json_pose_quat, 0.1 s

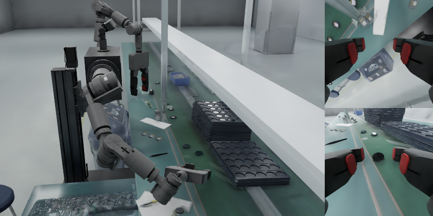R 448 -419 28, 39 81 -44, 90 -44 -2, 106. L 223 402 216, -1 0 -100, -70 -71 1, 106. Camera 94 -1768 879, 13 93 -34, 99 -13 0
{"right": {"position": [0.448, -0.419, 0.028], "rotation": [0.284, -0.724, -0.444, -0.444], "gripper": 0.106}, "left": {"position": [0.223, 0.402, 0.216], "rotation": [0.003, 0.926, -0.378, -0.003], "gripper": 0.106}}

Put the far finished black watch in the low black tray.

{"right": {"position": [0.448, -0.417, 0.026], "rotation": [0.284, -0.726, -0.444, -0.442]}}
